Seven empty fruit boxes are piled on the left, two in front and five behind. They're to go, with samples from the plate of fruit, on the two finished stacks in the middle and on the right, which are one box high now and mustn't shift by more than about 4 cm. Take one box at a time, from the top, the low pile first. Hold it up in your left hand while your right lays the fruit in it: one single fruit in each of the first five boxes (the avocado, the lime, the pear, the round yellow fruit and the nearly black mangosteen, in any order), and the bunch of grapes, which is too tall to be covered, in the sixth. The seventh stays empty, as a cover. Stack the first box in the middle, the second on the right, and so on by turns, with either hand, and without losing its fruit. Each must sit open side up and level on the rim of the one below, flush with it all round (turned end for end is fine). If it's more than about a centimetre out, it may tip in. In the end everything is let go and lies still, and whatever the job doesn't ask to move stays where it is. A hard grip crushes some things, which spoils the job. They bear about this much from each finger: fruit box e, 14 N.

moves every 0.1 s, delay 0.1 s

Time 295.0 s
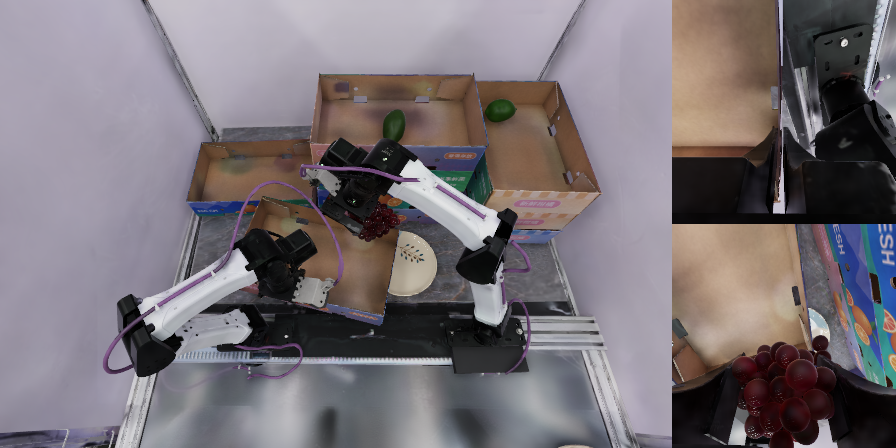C561 R507679354475594522548492588073 L456705314501600498476499403004

R498500501 L541497502503489496498
R498500501 L539499502503489496498
L534500501503489497498
L530499500503490497498
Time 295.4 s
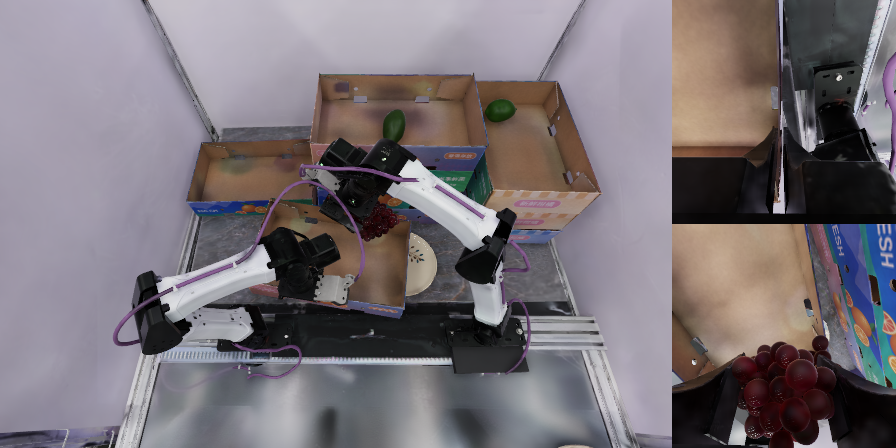C561 R506679355475594522548492588073 L468705314502600499484499401004

L524498501503492497498
L520498502503492497498
L517499503503494497498
L517499503503495498498
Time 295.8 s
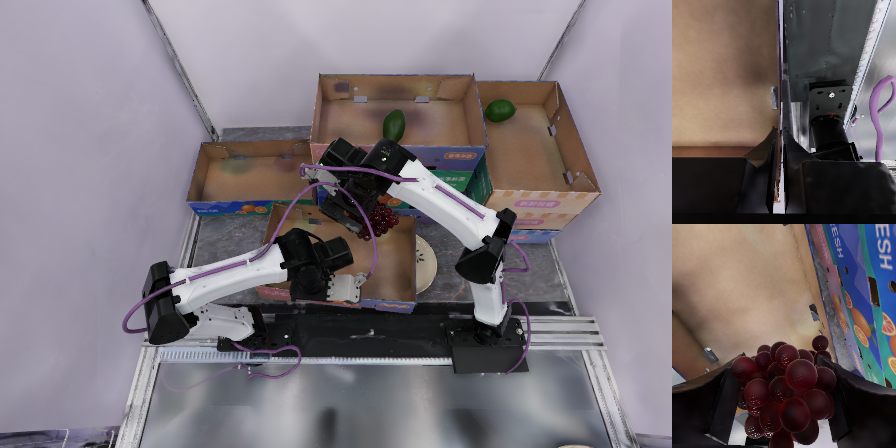C561 R506679355475594522548492588073 L474705313503600499490499400004

L516499503503495498498
L516499503503496498498
L515499504503496498498
L515499504503496498498
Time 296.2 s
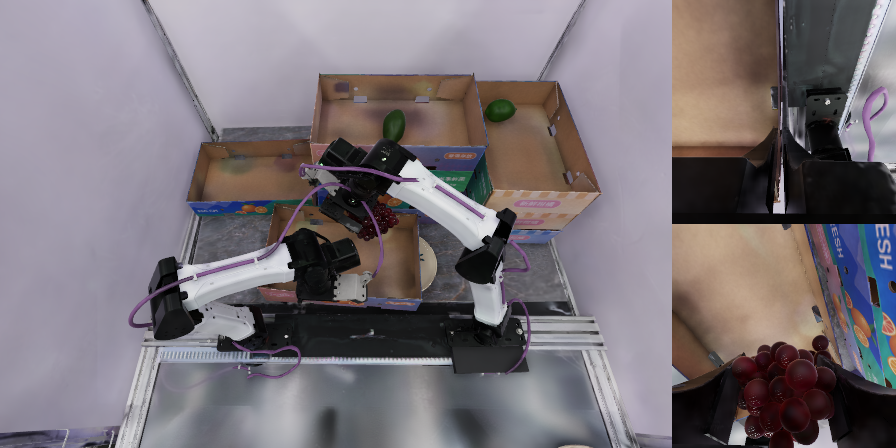C561 R506679355475594522548492588073 L477705312503600499493499400004

L512499504503497498498
L510499504503498498498
L507498504503498498498
L506498505503498498498
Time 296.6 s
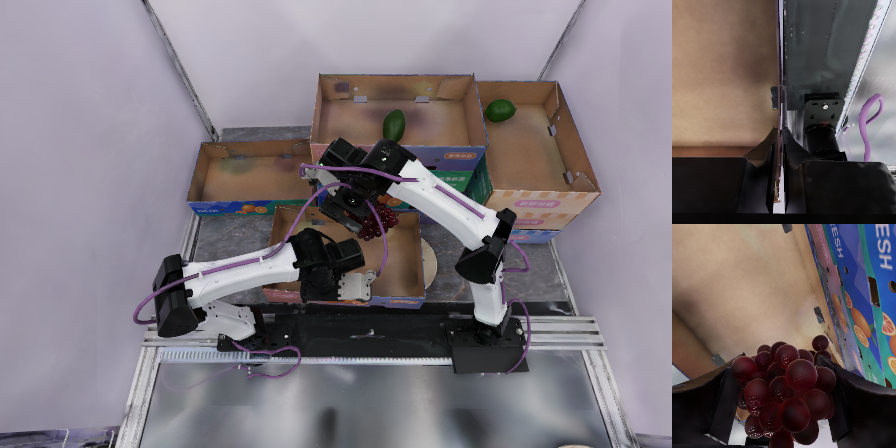C561 R506679355475594522548492588073 L480705312503600499495499400004

L506499505503499498498
L505499505503499498498
L505499504503499499498
L504499503
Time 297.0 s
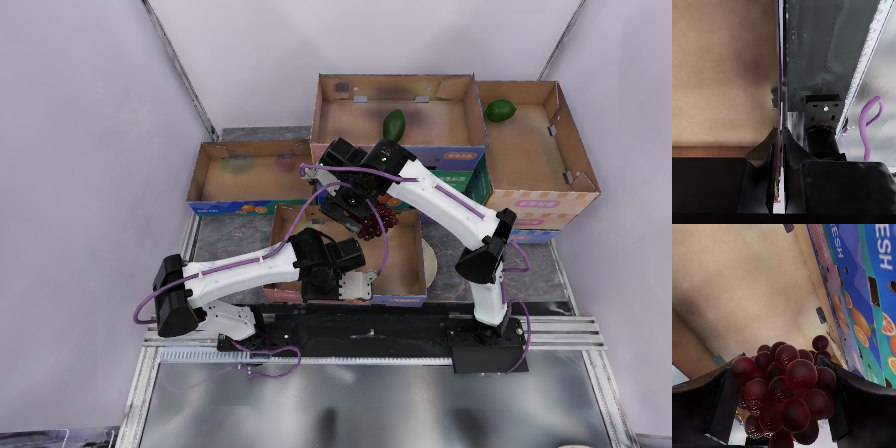C561 R506679355475594522548492588073 L480705313504600500496500400004

L502500502
hold
hold
hold
